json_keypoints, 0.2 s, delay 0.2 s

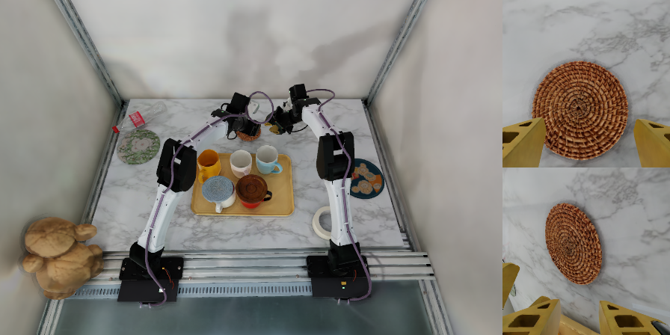R 543 -97 71, 25 64 -73, -26 -68 -69, 26. L 552 -14 71, 56 -31 -76, -50 -87 -1, 59. Camera -189 -13 951, 52 -1 -85, -1 -100 0
{"right": {"points": [513.1, -174.4, 158.3, 548.8, -82.0, 86.8, 536.8, -113.0, 55.4]}, "left": {"points": [484.8, 24.0, 162.8, 532.7, -48.1, 70.7, 572.2, 20.6, 71.5]}}

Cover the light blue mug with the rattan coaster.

{"right": {"points": [516.7, -172.2, 139.3, 552.6, -78.9, 69.0, 540.3, -109.2, 37.3]}}
